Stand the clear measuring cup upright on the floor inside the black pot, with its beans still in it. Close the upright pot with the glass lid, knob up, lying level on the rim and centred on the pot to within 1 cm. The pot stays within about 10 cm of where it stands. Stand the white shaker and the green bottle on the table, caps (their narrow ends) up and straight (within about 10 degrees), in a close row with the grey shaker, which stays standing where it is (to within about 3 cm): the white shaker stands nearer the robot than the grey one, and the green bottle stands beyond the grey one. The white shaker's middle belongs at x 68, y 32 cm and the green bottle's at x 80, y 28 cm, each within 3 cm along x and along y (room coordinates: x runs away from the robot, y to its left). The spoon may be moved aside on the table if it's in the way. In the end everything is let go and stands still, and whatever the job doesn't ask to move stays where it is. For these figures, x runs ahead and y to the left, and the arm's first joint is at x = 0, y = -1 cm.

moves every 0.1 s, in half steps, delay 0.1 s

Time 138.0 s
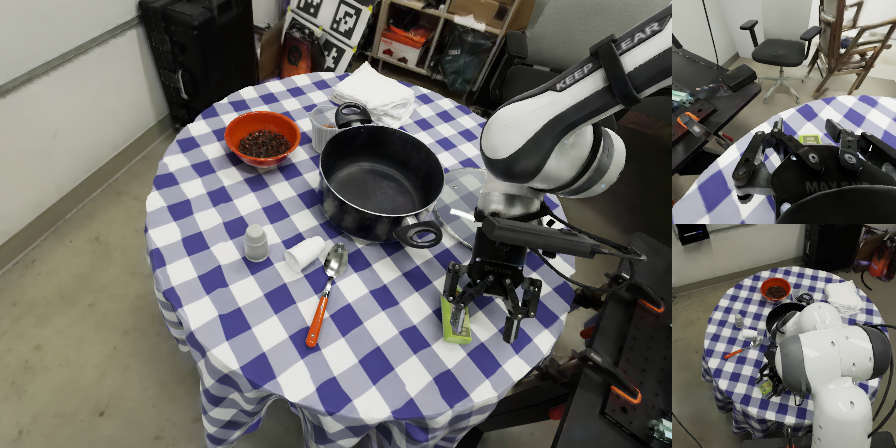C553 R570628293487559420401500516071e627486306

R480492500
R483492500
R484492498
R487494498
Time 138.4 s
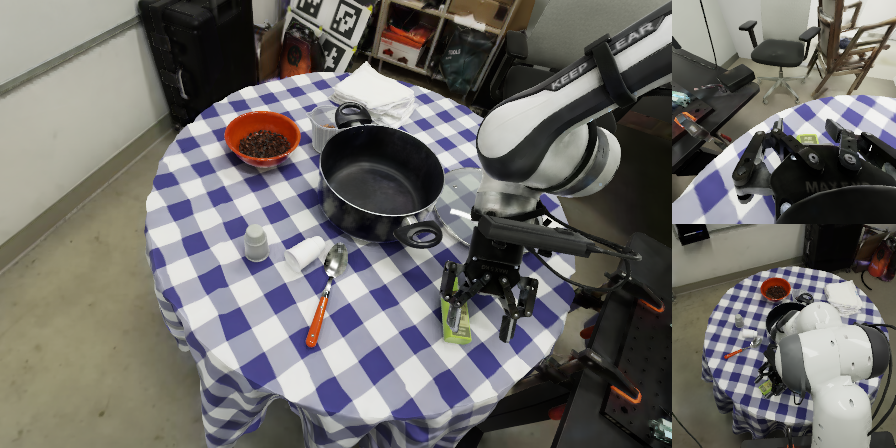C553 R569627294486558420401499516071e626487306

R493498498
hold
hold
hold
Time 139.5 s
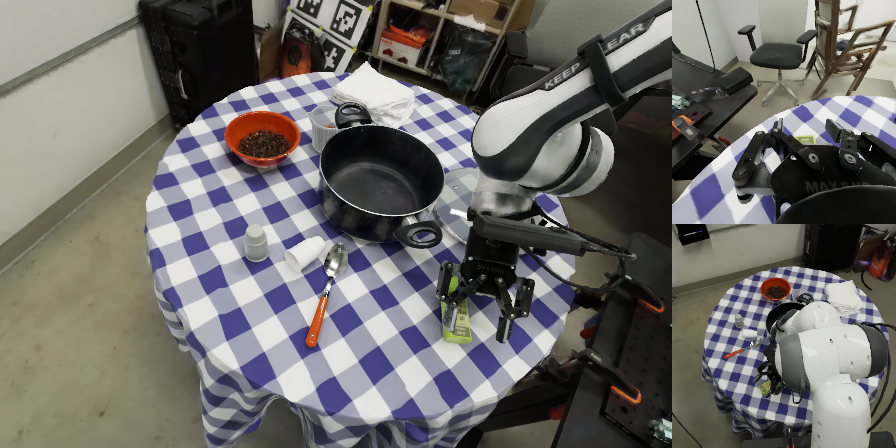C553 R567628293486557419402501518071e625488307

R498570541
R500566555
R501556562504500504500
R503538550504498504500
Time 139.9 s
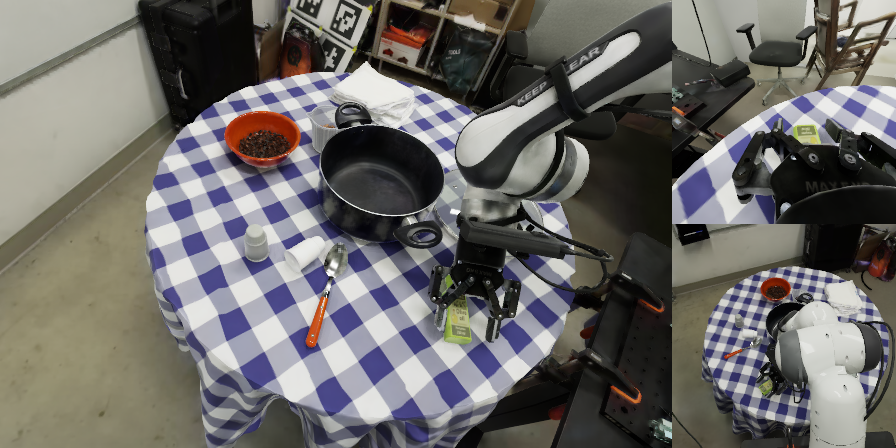C553 R567635297486556418402502519071e621494311

R506524544504496504500
R508514537504494504500
R510508534503494503500
R512506533503492503500
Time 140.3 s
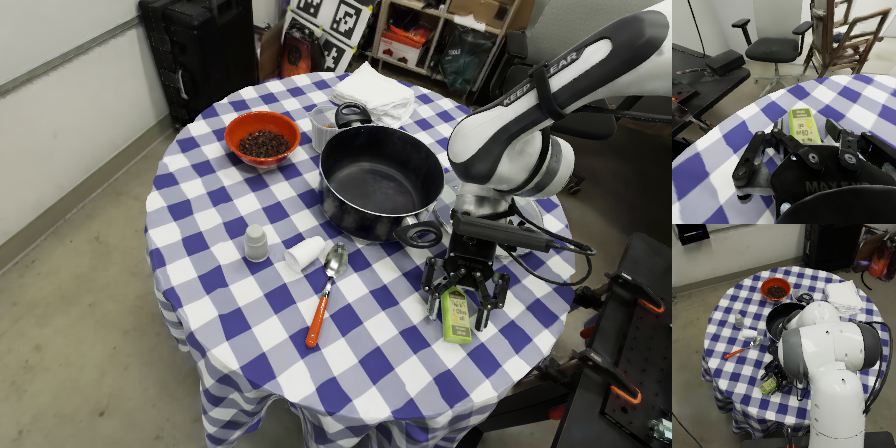C553 R566639302484557419402501520071e620497314

R516504532501492501500
R516504526501492501500
R516504523501494501500
R516504523501494501500
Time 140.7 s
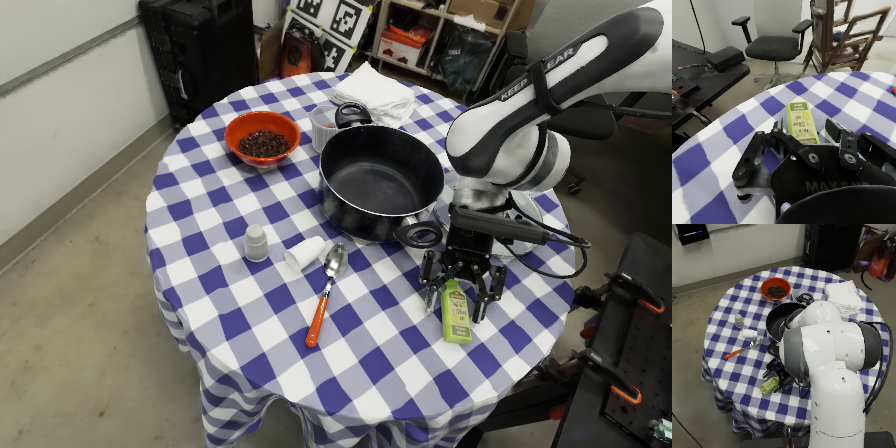C553 R566639306484557419402501520071e620498315

R516504523501494501500
R516502520501494501500
R517502515501492501500
R517502512500492500500
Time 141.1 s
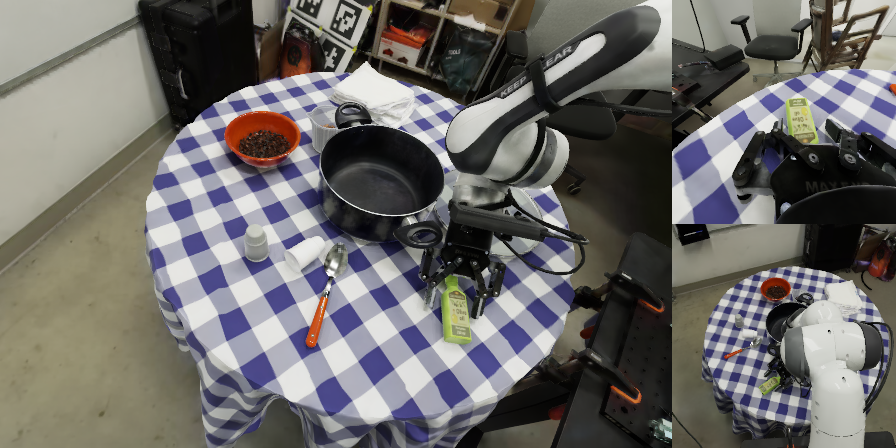C553 R566639308483557420402501521071e620499315

R517502509500492500500
R515502507500494500500
R515504507501494501500
R513502507
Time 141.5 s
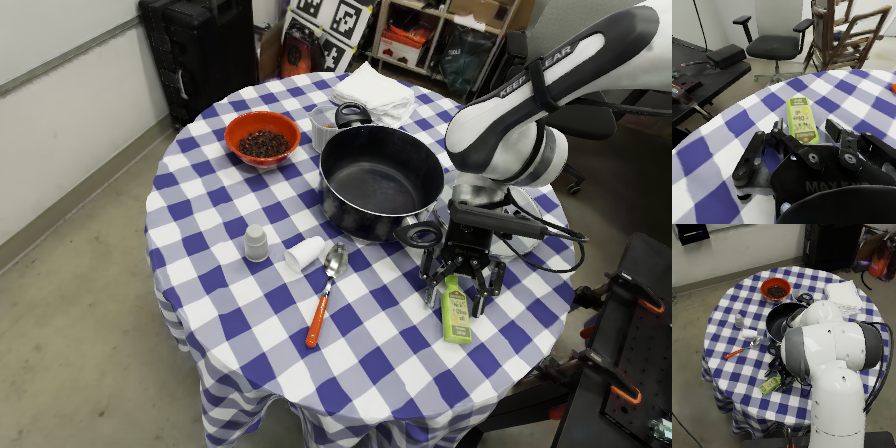C553 R566640308485557419402501519071e620499316

R508500506
R504500504
hold
hold
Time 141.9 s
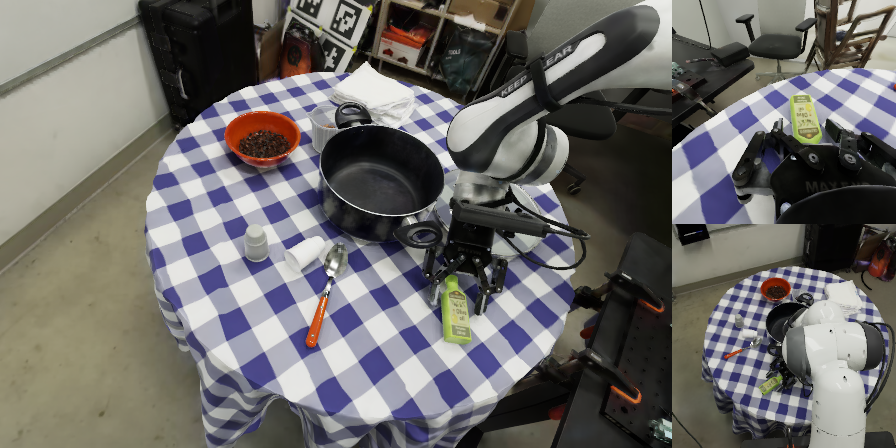C553 R568640309486557419402500518071e620499316

hold
hold
R499500499500500500460
R499500499500500500460
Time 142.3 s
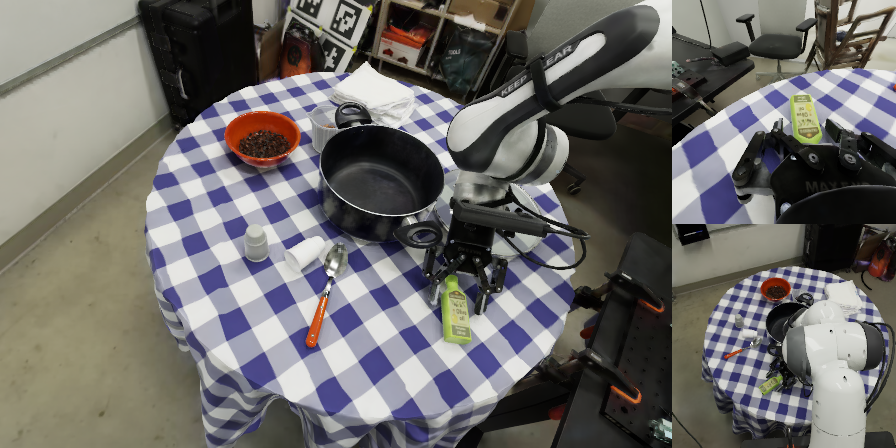C553 R568640309486557419402500517070e620499316

R499500499500500500460
R499500499500500500460
R499500499500500500460
R499500499500500500460
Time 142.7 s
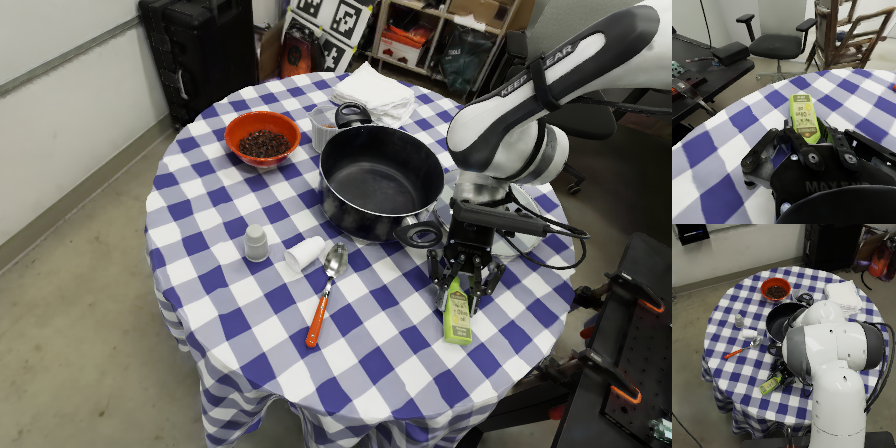C553 R568640309486557419402500517040e620499316

R499500499500500500460
R499500499500500500460
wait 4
R509494489
R522486479
R546466459504500502490
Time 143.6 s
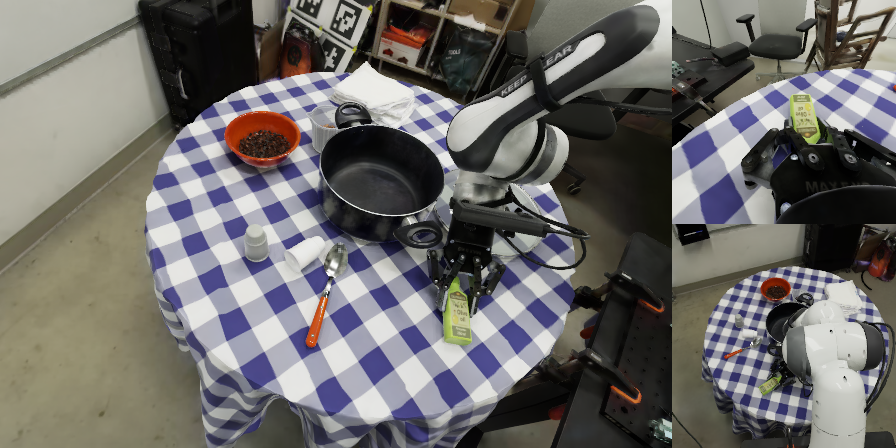C553 R568640309486557419401500517040e621498316

R571444444510500504490
R579412438520500509490
R576388444529502513490
R539370468539502518490
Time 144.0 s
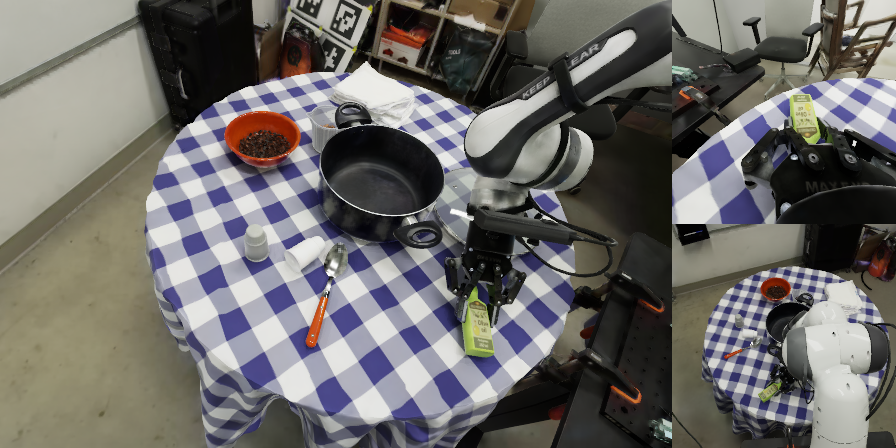C553 R575635303487558419401498514040e625492312

R505362487548504521490
R456370517562500527490
R421380539571498529490
R395398555577496529490
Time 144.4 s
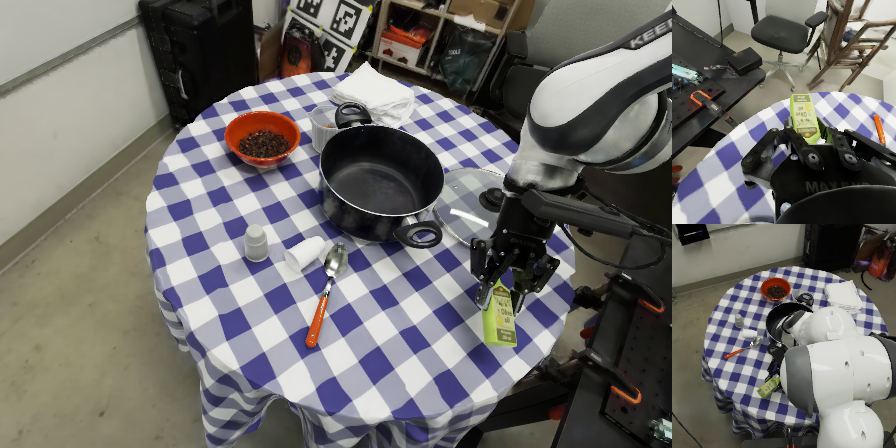C553 R573618303481572433402484510040e638477298

R382414565580494526490
R375434575582490522490
R368446582583488520490
R356458587582488516490
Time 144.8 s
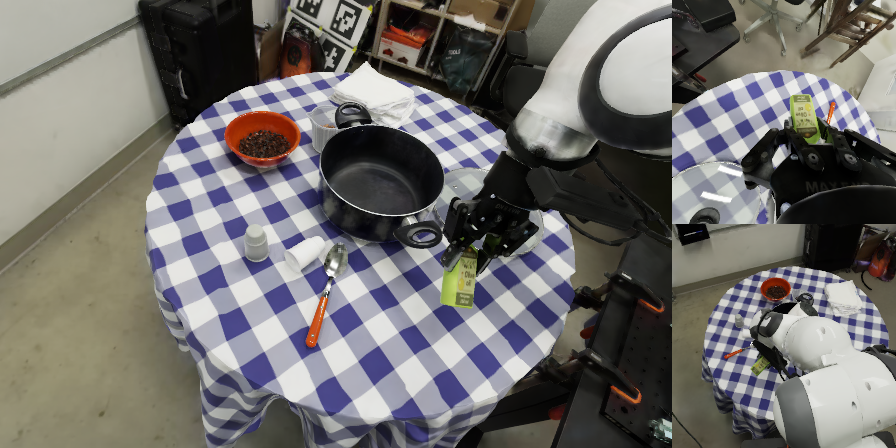C553 R553605313473590464405469493040e646471287

R348464590582486513490
R346476588578486509490
R381492566555492508490
R378498569554492507490
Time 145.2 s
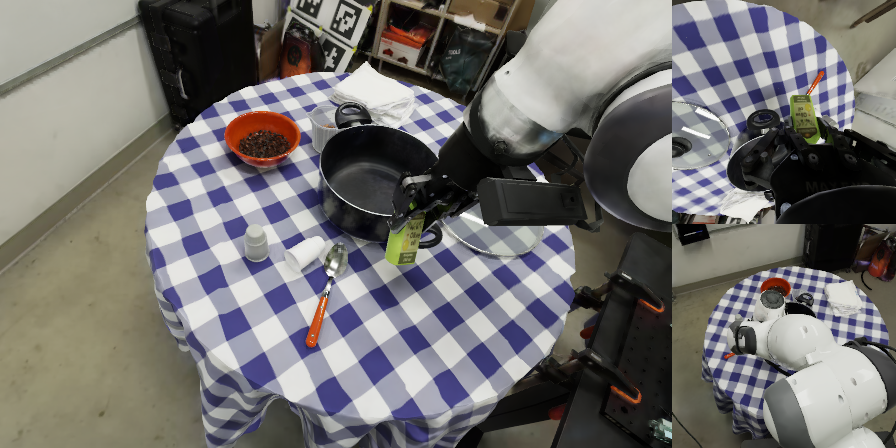C553 R533598324471596500409472471040e640472285

R411500554538496508490
R385496565548492504490
R361494569558490503490
R328502578561488500490
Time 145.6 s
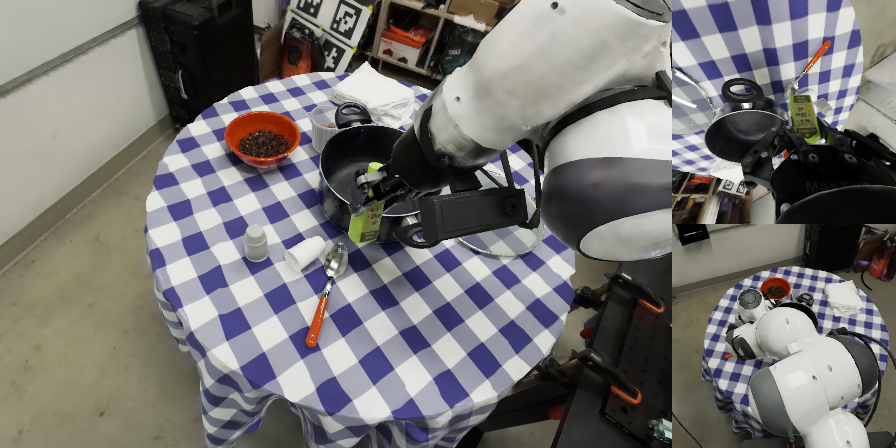C553 R520598333470593522410480460040e630478285

R307514579558490500490
R299540578542494498490
R296560578533496499490
R317586566520498500490
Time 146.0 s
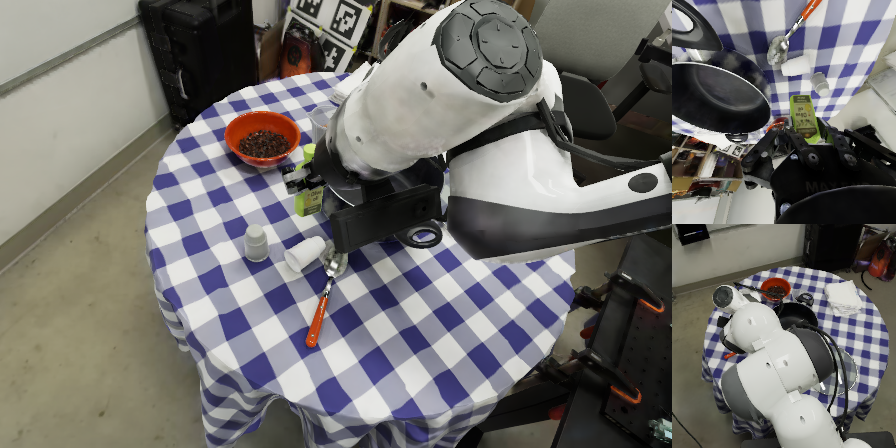C553 R497600342470585542413493452040e612491282

R336606554511500503490
R378614534
R408610519
R438584510
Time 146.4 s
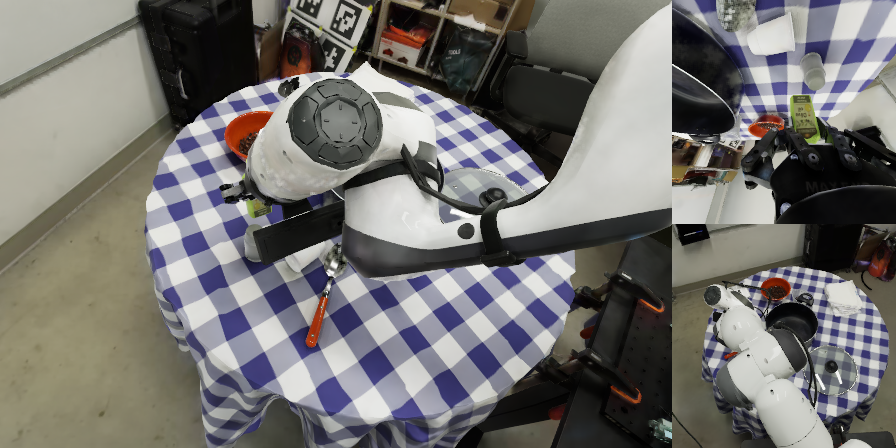C553 R478615349470582549413498451040e597513284

R457556505
R470524504497502506490
R477502502497502506490
R483490502497504506490
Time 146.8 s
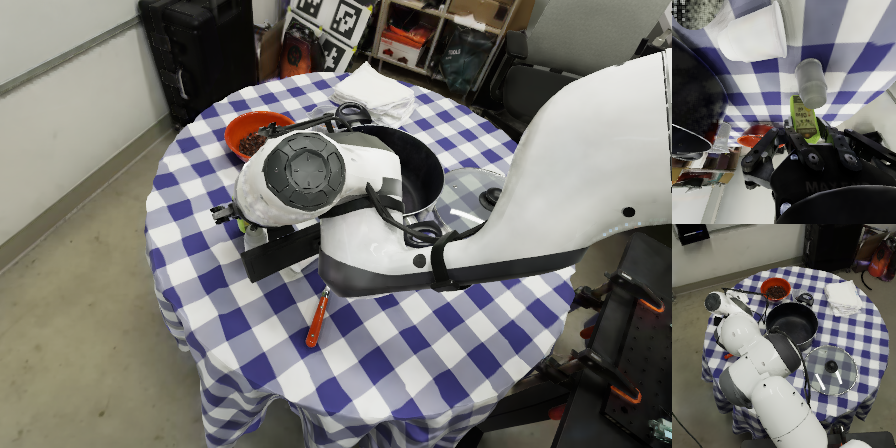C553 R473626349470582549414499449040e593525285

R486488502496504504490
R490490501496504504490
R491494503496504504490
R493496501496502504490
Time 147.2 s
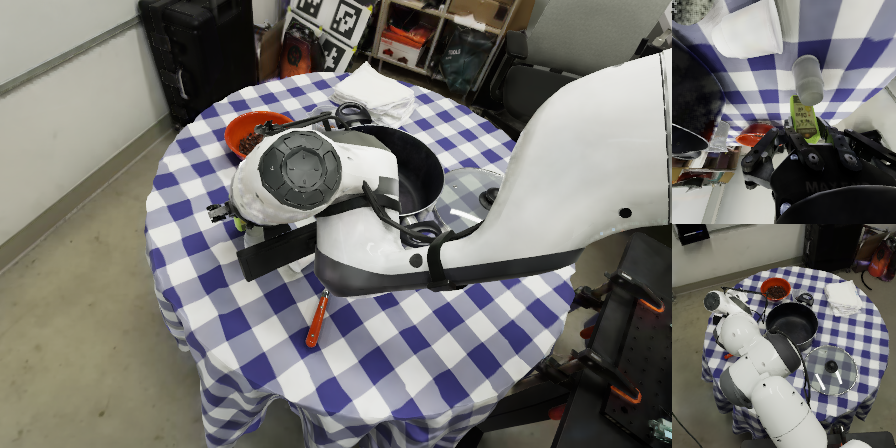C553 R472625349470581549413498450040e592525286

hold
hold
hold
hold
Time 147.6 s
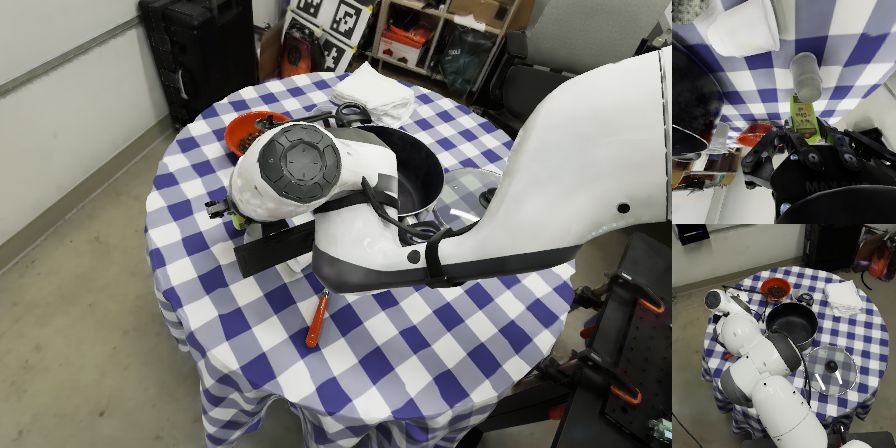C553 R471625350469582549413496451040e592526286

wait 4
R500508500
R500516500
R500522500
R500524500
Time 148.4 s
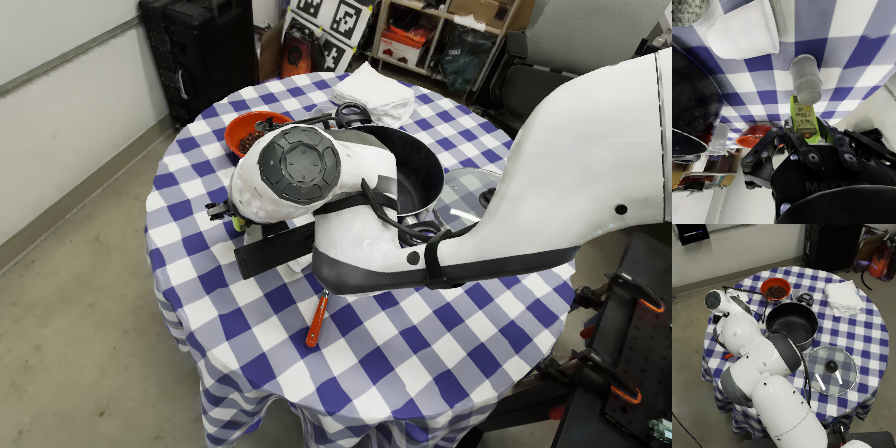C553 R472626349469582548413496451040e592526286

R497522500
R496518501
R493516501
R493516501
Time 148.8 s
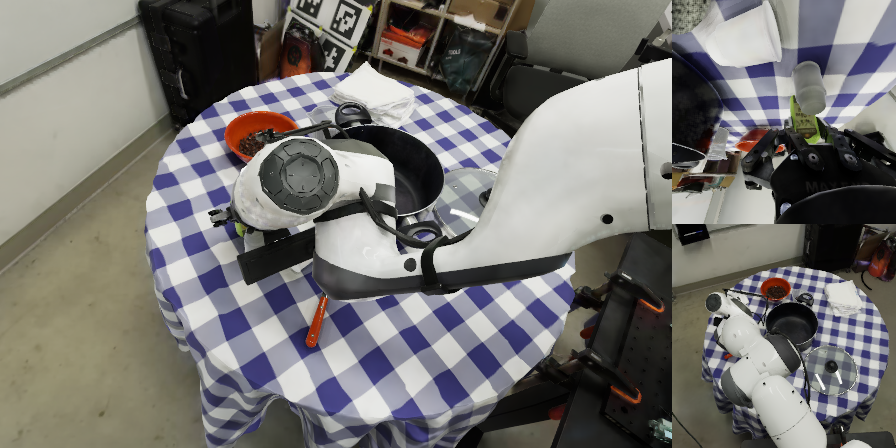C553 R472629349470582548413497451040e592528286

R493512501
R493506501
R494502503
R494502503
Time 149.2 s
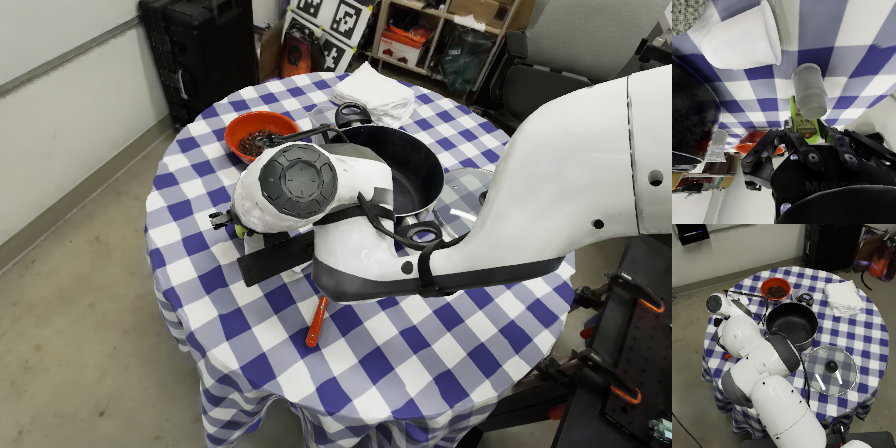C553 R472631349470582548413497451040e592529286

R496502501
hold
hold
hold
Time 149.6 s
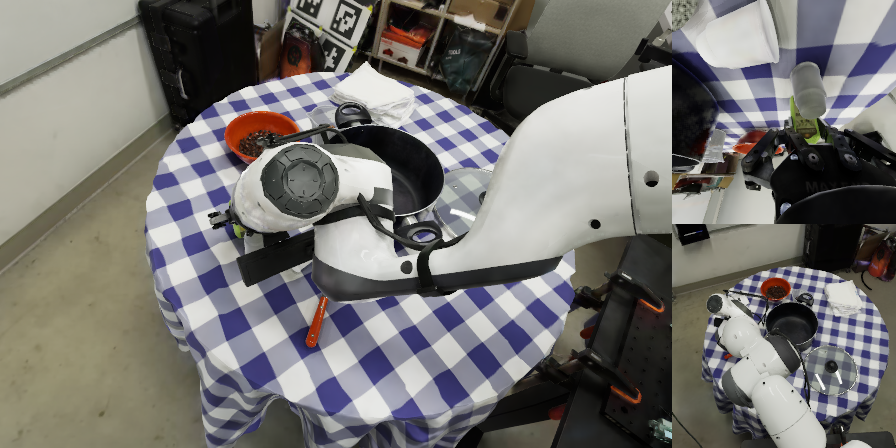C553 R471631349469582548413496450040e592530287

hold
R501502501500502500540
R501502501500500500540
R503502500500500500540
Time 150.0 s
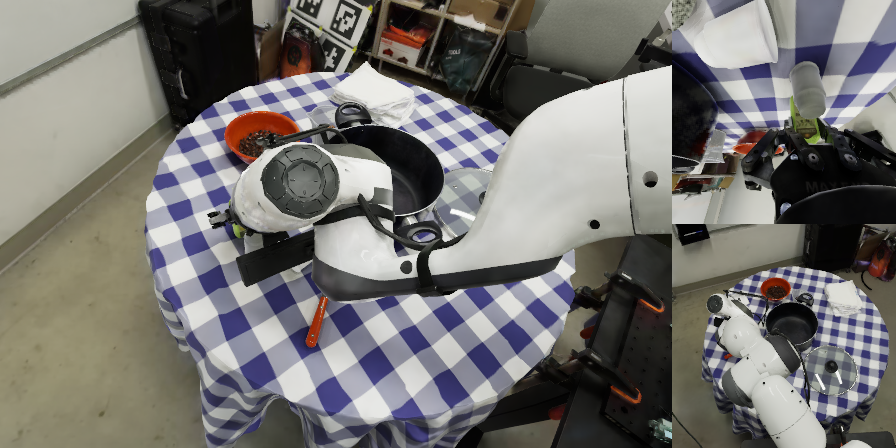C553 R471631349468582548413495451044e592530287

R501498501500500500534
R506482494500498497525
R509468489500496497516
R519450476499480487507
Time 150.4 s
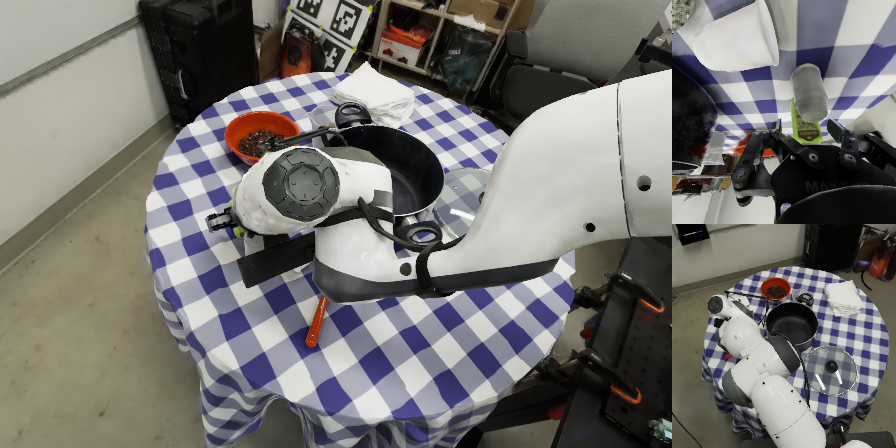C553 R471632349468582548413495451079e592530287

R529434467496464479500
R545428460494440467500
R559424458491422459500
R573428461488408456500
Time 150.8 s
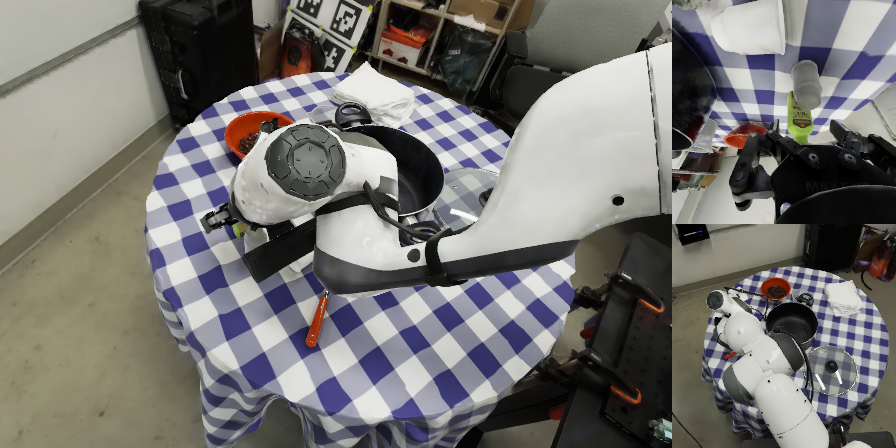C553 R471626347467584542423502436082e594524289

R584432461490400454500
R594444460490394460500
R599456456491392464500
R600470452491388470500
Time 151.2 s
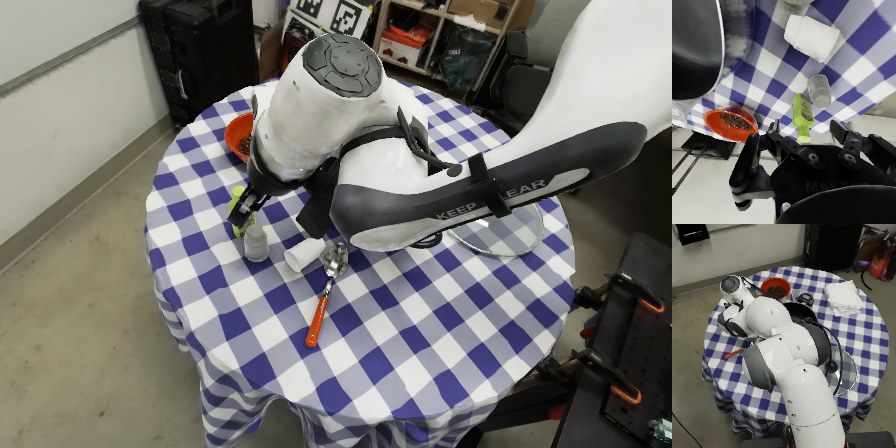C553 R478618347467592523461509408082e602513302

R602480450489386474500
R600488449489386483500
R597490451489384488500
R592494451489392494500
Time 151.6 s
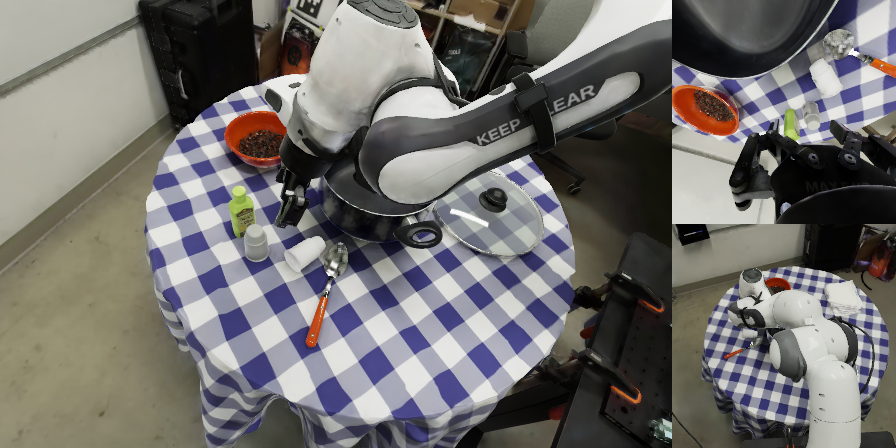C553 R490618345470596501513505401082e612508315

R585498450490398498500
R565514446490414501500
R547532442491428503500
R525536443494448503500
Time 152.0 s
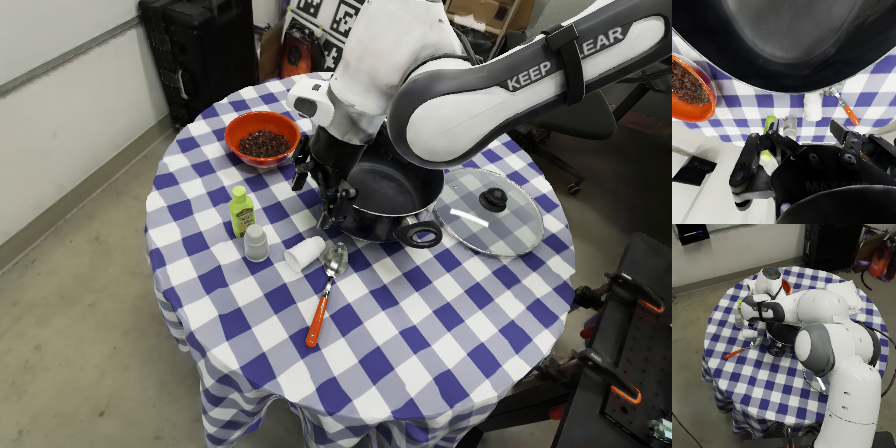C553 R501620344474595485554501416082e621508325

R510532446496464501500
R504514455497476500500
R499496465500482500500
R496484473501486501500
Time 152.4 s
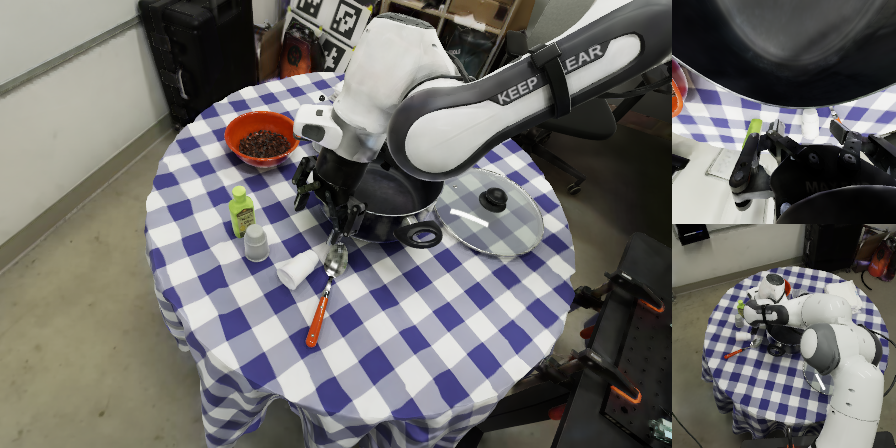C553 R503627340476595478565499424082e621512328

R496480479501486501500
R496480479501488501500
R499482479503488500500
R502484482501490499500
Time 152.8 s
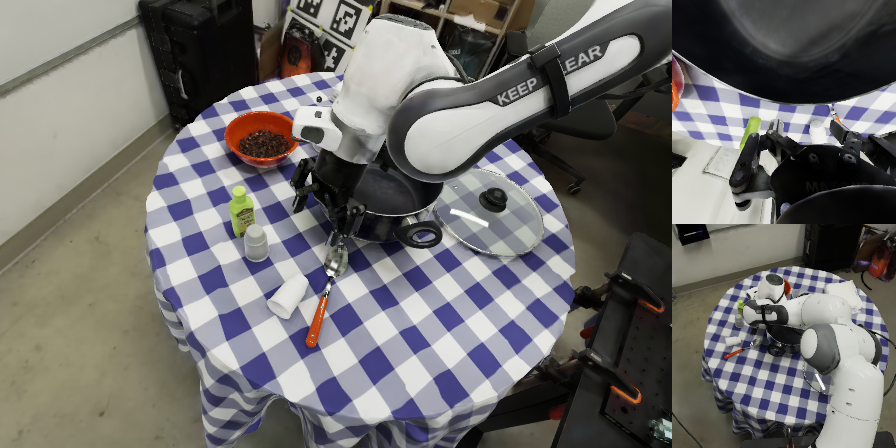C553 R502627339476594478567500426082e621512328

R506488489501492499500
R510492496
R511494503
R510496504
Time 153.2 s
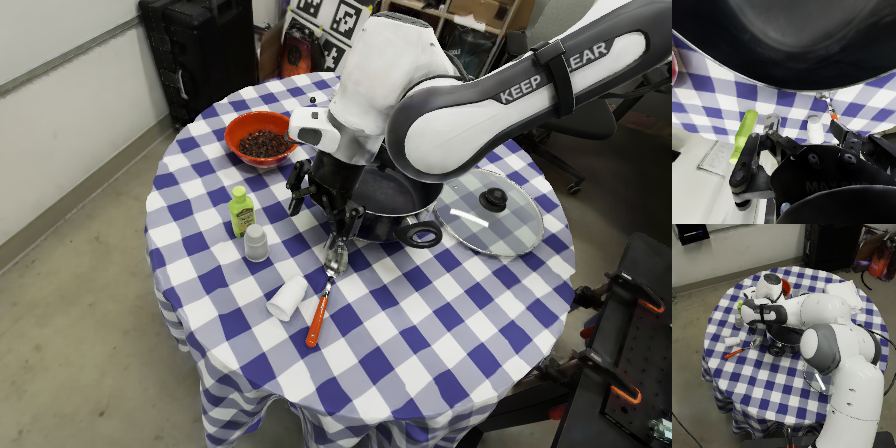C553 R502626336476594476569500428082e621512328

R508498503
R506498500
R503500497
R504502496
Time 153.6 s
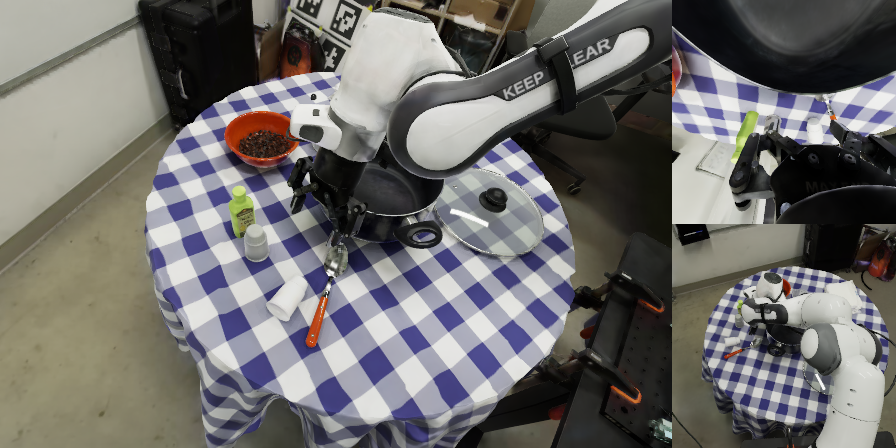C553 R502625337477595477570500429082e621512328

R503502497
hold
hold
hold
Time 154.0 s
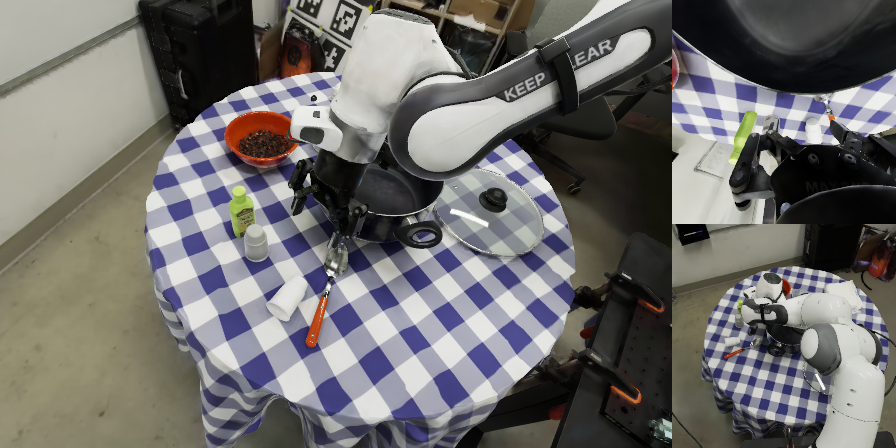C553 R503625337477595477570500429082e621511328

hold
R493504484500500500486
R488506467500500500486
R477512441494490500489
R468514420492484500500
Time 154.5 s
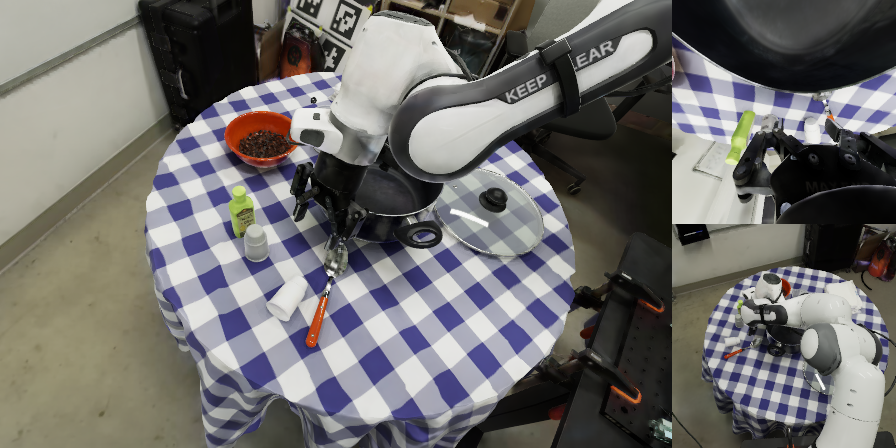C553 R503626335478595476571499429069e621511328

R467516424490482501500
R462528420489476503500
R461540424484472504500
R458544430484472504500
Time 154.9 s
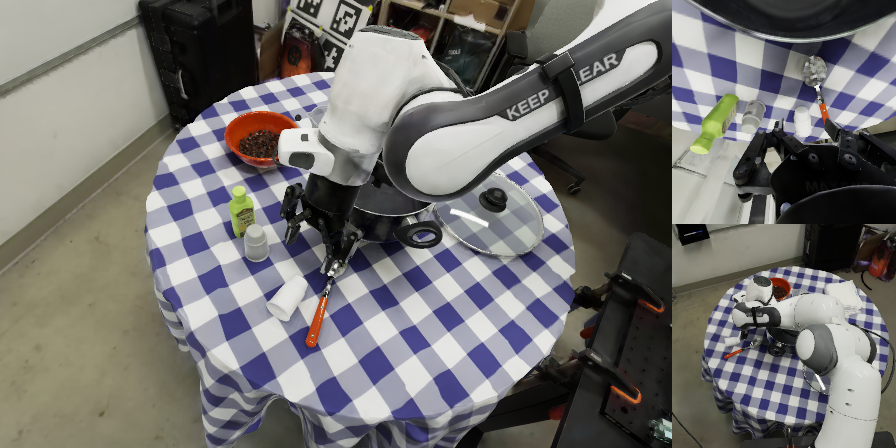C553 R501626323481594472577497436069e619512326

R456552445483476505500
R459554459484482504500
R461552471487486504500
R465546478487488504500
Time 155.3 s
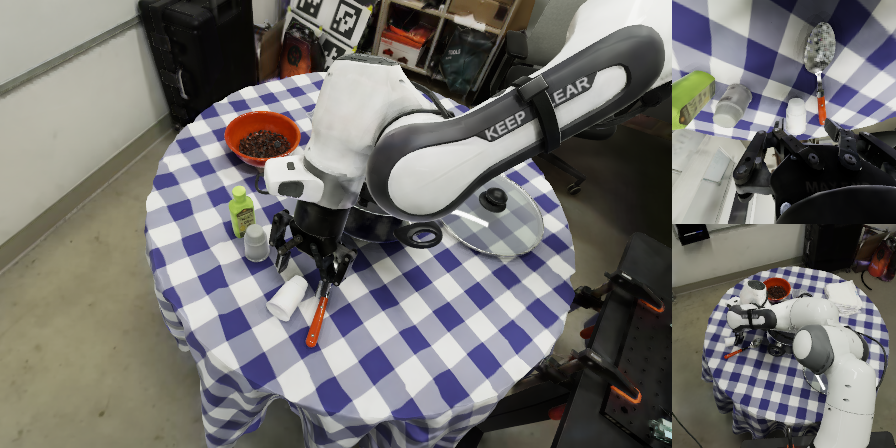C553 R499632314484592465584494445069e616518327

R468540481490490504500
R469532485490492504500
R471528487491494503500
R472528488494496503500
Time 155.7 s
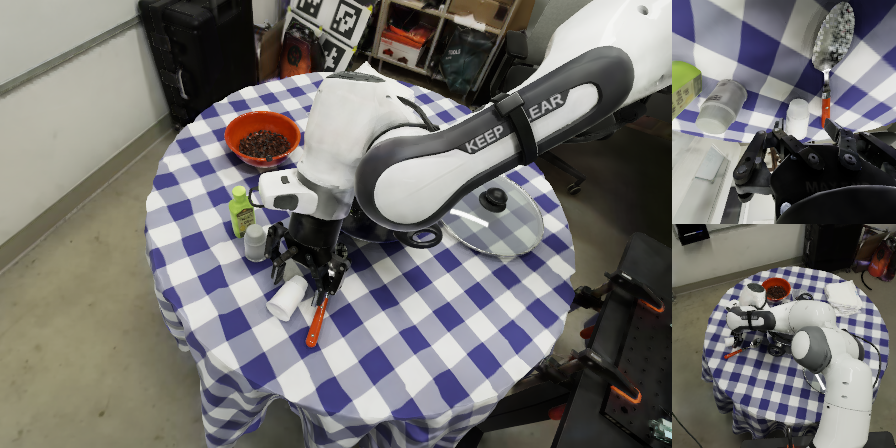C553 R498636312485591462586493449069e614523327

R473528487494496503500
R473530487494496503500
R475528488494498503500
R476524492
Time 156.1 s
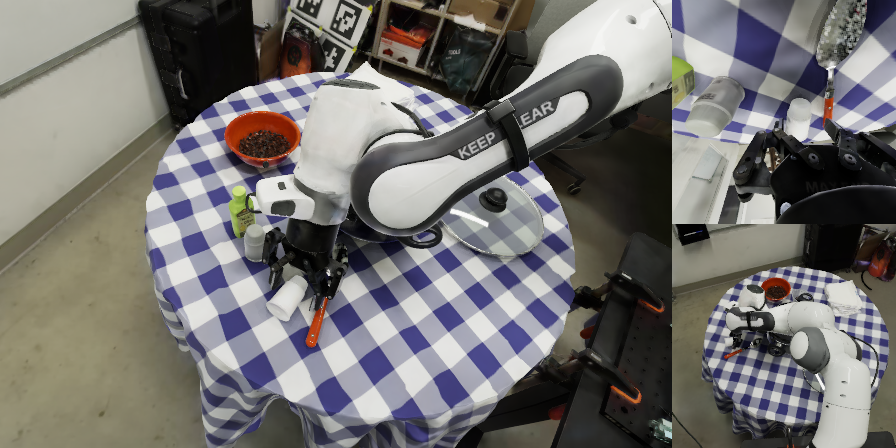C553 R497638311485591461586493450069e613525327

R477520497
R479518498
R479516498
R479514498
